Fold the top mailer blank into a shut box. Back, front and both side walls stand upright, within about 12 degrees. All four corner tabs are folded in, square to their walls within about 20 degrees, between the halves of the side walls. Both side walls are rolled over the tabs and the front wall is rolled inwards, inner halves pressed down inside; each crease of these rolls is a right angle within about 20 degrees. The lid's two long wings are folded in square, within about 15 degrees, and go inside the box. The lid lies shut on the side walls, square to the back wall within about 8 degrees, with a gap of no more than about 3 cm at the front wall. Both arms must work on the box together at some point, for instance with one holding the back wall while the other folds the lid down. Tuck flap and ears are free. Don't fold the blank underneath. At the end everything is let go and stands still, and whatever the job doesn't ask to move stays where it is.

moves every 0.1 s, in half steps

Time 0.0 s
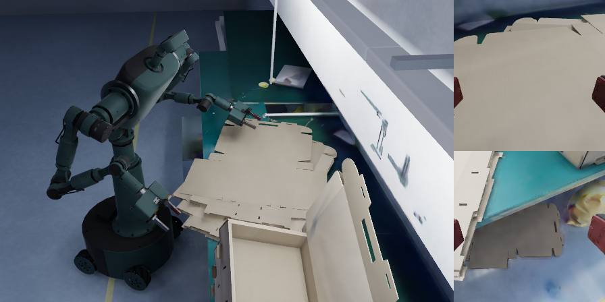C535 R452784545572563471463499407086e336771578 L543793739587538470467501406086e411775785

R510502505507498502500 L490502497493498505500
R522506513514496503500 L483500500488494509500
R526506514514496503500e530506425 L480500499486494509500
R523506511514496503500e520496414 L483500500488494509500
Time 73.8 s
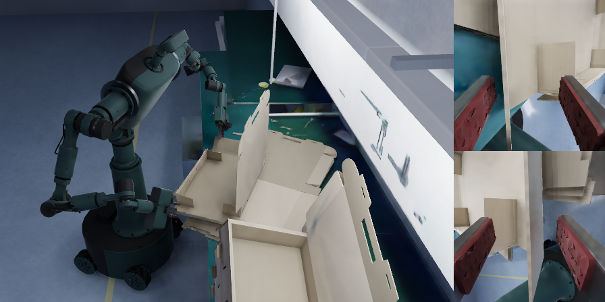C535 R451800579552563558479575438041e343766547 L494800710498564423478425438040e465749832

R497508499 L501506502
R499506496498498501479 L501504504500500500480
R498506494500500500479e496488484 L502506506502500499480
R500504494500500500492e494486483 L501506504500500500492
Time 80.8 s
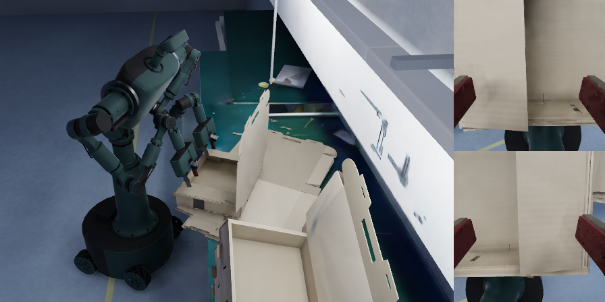C535 R465791616528595490468500405069e408777591 L483792670522597492466500406068e426767715

R507476491 L510476503
R507488485 L515488507
R511500477e494502502 L522498513
R509502473e491504503 L524500514
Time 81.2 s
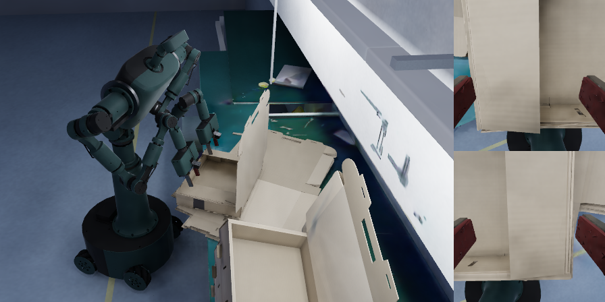C535 R468789612529595490469500405069e410777591 L487789672522597492466500406068e429767714

R508502476 L524502513
R507502485 L514502508e518508504
R507500485 L514500508e519508506
R506500483 L519500510
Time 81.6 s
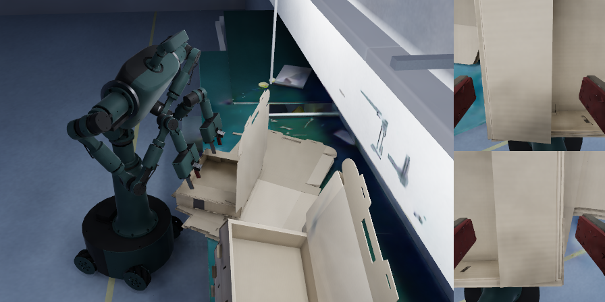C535 R469789609529595491469500405069e410777590 L491789674522597492467500406068e432768713

R508502480e495502504 L517500511
R506502483e493502509 L514500510
R505500485 L514500510
R506500487 L514502508
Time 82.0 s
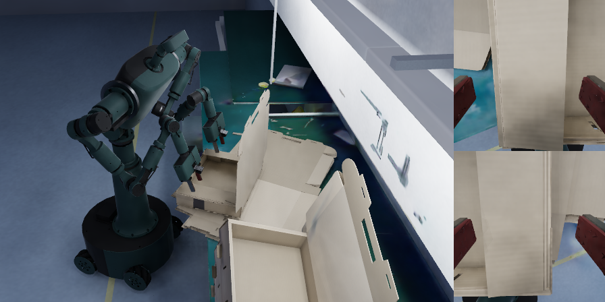C535 R470789605529595491469500405069e409777589 L494789676522597492467500406068e434768713

R505502490 L508502505
R503502490500502500505 L508500505500498500505
R503500490500502500505e495500510 L508500505500498500505
R505500492e497500514 L508500505
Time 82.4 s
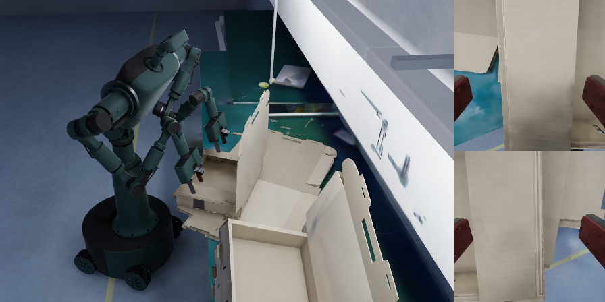C535 R471789602529595490468500405073e409777589 L496790678522597492467500405073e435768713

R504500494 L508500504
R502500493 L506500504
R504500492 L506500504
R504500492 L506500504
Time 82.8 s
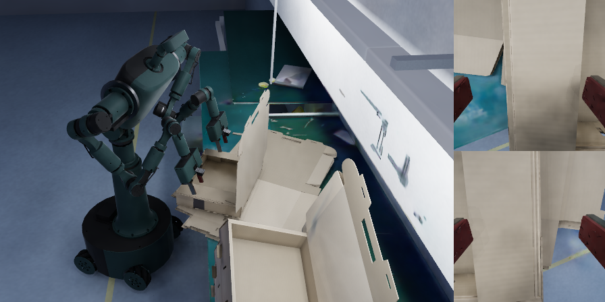C535 R472789602529595491468500405073e409778590 L497790678522597492467500405073e436768713

R502500493 L506502504
R502500495e496500512 L505502502
R504500494e495500517 L505500502
R504500494 L506500504
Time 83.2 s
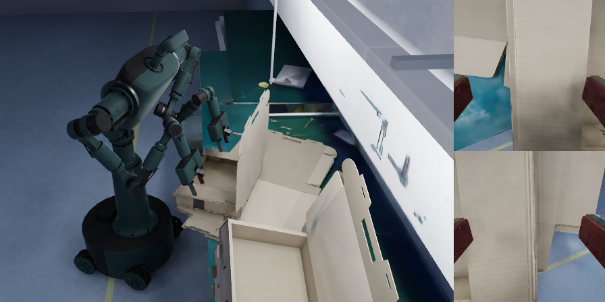C535 R473789600529595490468500405073e409778591 L499790679522597493467500405073e436768713

R502502493 L506500504e512504504
R502500493 L506500504
R502500495 L508500504
R502500495 L505500502
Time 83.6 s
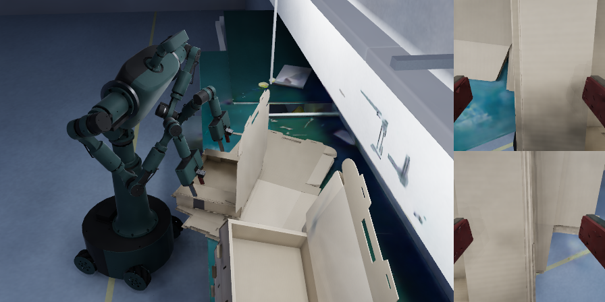C535 R473789599529595491468500405073e408778590 L500790680522597492467500406073e438769714

hold
Re498500511
Re498500511
hold
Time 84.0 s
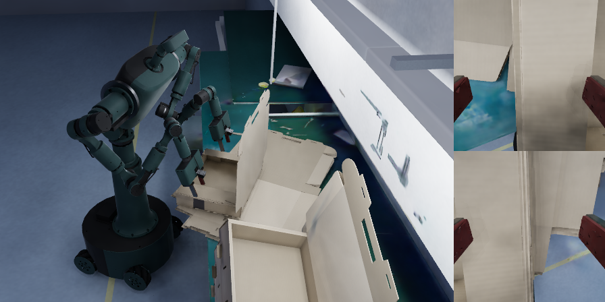C535 R473789598529595490468500405073e408778591 L501790680522597492467500405073e438769714

hold
hold
hold
R500512500 L500512500
R502524499 L500524500
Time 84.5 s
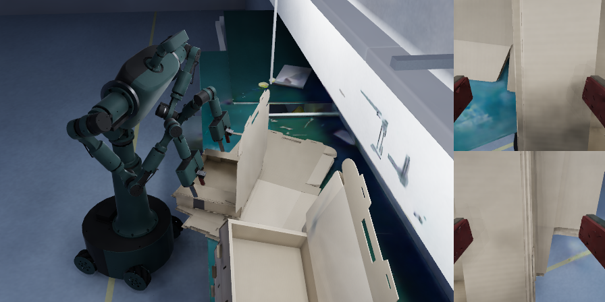C535 R473790598529595491468501405073e408778591 L501791680522597492467500406073e438769714

R500528500 L500528500
R500522500 L500522500
R499520498 L499522503
R500522500 L500522500
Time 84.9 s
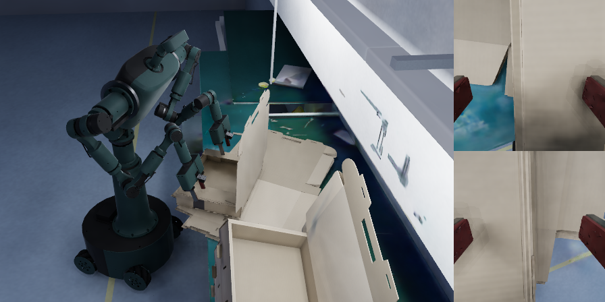C535 R474796598529595491468501405073e403779590 L501796680522597492468500405073e436771717

R498522501e481504507 L500522500
R498520501e482504509 L500520500
R500516500 L498516501
R500514500501500502489 L498514501500500500489
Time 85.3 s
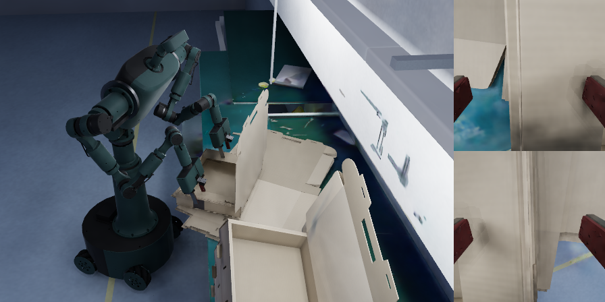C535 R474800598529595491468501405070e400780591 L501800680522597492468499405070e435772719

R500514500500500500489 L500514500500500500489
R500514500 L500514500e489496498
R497512499 L500512500e489496498
R500510500 L499512503
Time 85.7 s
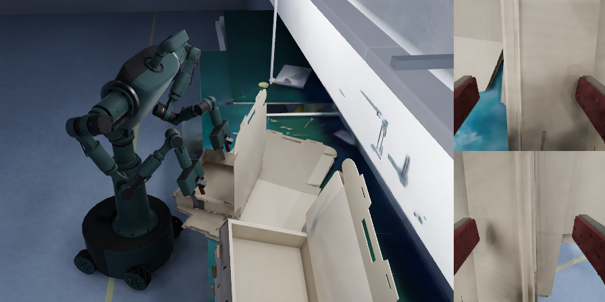C535 R474802598529595491468501405064e398781590 L501803681522597492468500405063e433772720

R500510500 L500508500
R500508500 L500508500
R500506500501500502484 L500508500500500500485
R499506498500500500484 L501508502500500500485
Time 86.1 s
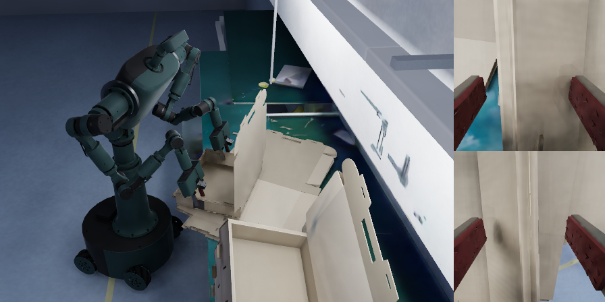C535 R474804598529595491468501405052e398781590 L501804680522597492467500405052e433772721

R499508498500500500494 L501508502500500500494
R499508498 L501506502
R499506498 L499506503
R499506498 L498508501
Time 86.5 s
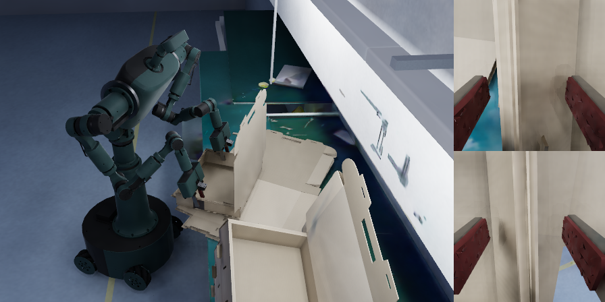C535 R474805598529595491468501405049e397781589 L501806681522597492467500405049e432773721

R499508498 L500508500
R500508500 L501506502
R499504498500500500483 L501504502500500500483
R499502498500500500483 L501502502500500500483
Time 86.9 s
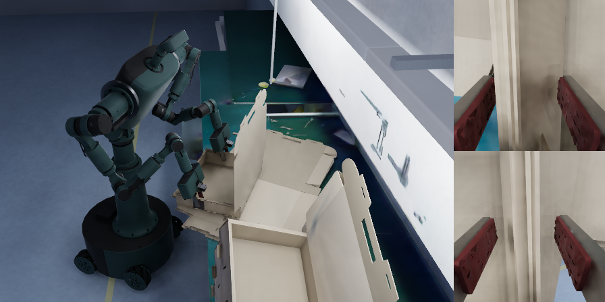C535 R474807598529595491468501405037e396781589 L501807681522597492467500406036e432773722

R499500498500500500478 L501502502500500500478
R499500496500500500482 L501502502500500500482
R499502496500500500474 L501502502500500500474
R499502498500500500475 L501502502500500500475
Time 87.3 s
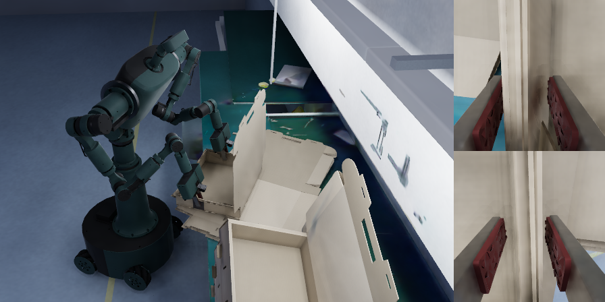C535 R473807597529595491468501405026e395782589 L501807681522597492468499405025e432773722

R499500498500500500475 L501502502500500500476
hold
hold
hold
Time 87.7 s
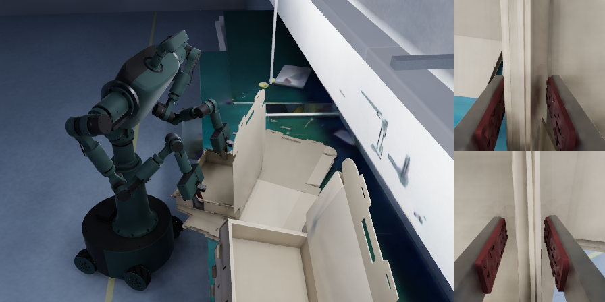C535 R473807597529595491468501405024e395782588 L501807681523597492468499405024e432773722

hold
hold
R500500500500500500508 L500500500500500500508
hold
hold
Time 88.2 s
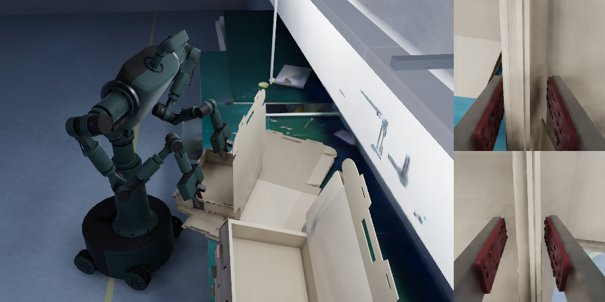C535 R473807597529595491468501405025e395782588 L501807681522597492468499405024e432773722

hold
hold
R500500500500500500517 L498500501501500502517
R500500500500500500517 L500500500500500500517
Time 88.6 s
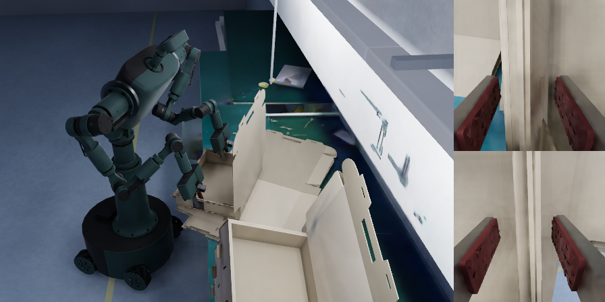C535 R473807597529595491468501405038e395782588 L501808681522597492468500405038e432773722

R500500500500500500506 L500500500500500500507
hold
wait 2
R500488500 L500488500
R500476500 L500476500
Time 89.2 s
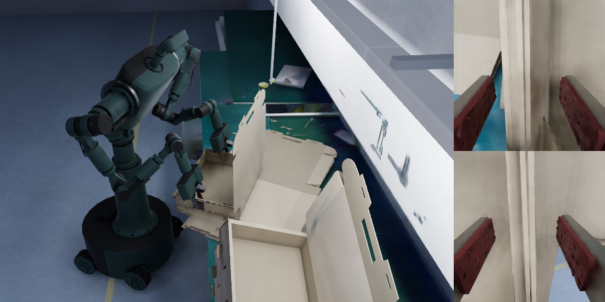C535 R472806597528596490468500405041e396781589 L501807682522597493467500405041e432773722

R498476501 L500472500
R501472502 L502472499
R500472500 L502472499
R502480499 L500480500
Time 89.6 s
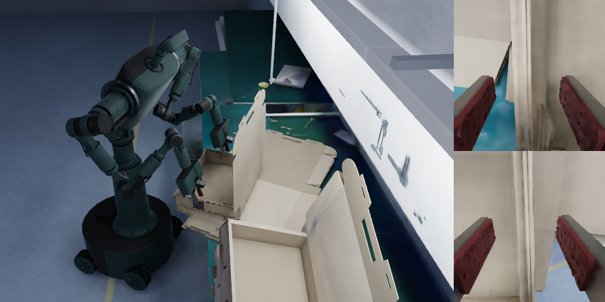C535 R472801597528596490468500405041e399781590 L501802682522597493467500405041e434772720

R505482496504500499500 L504482501494500502500
R505478492509500497500 L510478503490498502500
R507476489511502496500 L511476502490498502500
R505482492508502497500 L509482501492500503500
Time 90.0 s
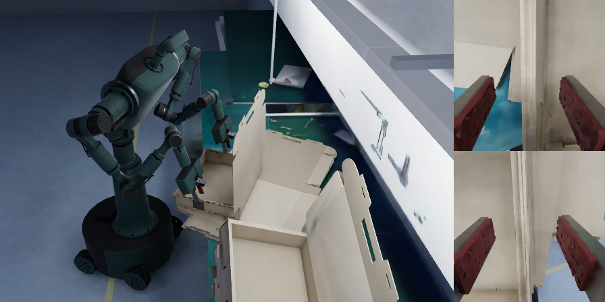C535 R473797595529595496467506406041e402780589 L503797682521597488468495405041e436771718

R510490488511502496493 L514488503489498504493
R515492482519504493493 L522492507482496504493
R516492479521504492500 L526494507479494506500
R512496485515502494500 L518496504485496506500
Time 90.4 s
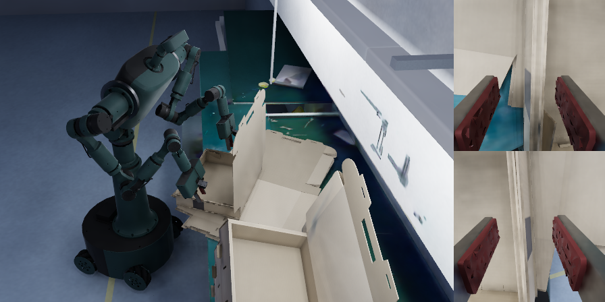C535 R476795592534594508465520408036e402780588 L507795684517596476472482406036e438770716

R512496485515502494494 L518494504485496506494
R515494482519504493494 L523492504481496505494
R516494479519504495500 L524492506479496506500e522502503
R513494483516502496500 L518494504484498504500e520506508
